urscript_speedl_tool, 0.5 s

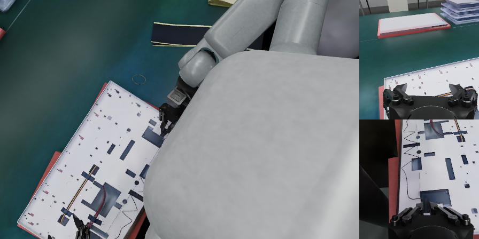R -53 944 103, -32 83 -47, -83 0 56, 14. L -345 855 -182, -56 56 61, 74 0 67, 89. Camera 1059, 0 99 15, 100 0 0

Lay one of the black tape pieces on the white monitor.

speedl(in_tool([0.077, -0.026, 0.079, 0.20, 0.01, -0.28]), a=5) # right
rq_move(228) # right
speedl(in_tool([0.000, 0.000, 0.000, 0.00, 0.00, 0.00]), a=5) # left
rq_move(0) # left
